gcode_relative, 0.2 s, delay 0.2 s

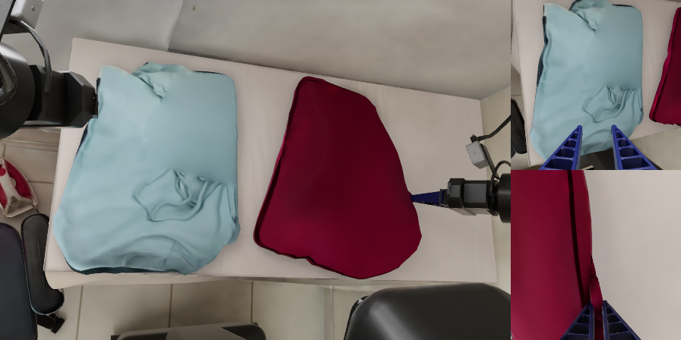R 290 -354 55, 22 54 -81, -9 -81 -57, 10. L 369 254 271, 25 -42 -87, -8 -91 41, 28. Camera 171 214 840, 21 -29 -93, -6 -96 28

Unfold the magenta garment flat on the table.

T1 G91 G1 X0.3 Y-0.4 Z0.7 A0.4 B0.1 C0.0 S28.2
T2 G91 G1 X0.0 Y0.0 Z0.0 A0.0 B0.0 C0.0 S28.2
